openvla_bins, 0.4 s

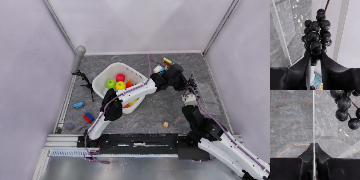R 330 112 764, 17 -45 88, 91 -26 -32, 2. L 313 -21 747, 80 -3 60, 52 -46 -72, 15. Camera 853, -3 -50 -87

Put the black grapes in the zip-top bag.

128 128 128 129 128 129 0 135 130 133 129 127 128 0
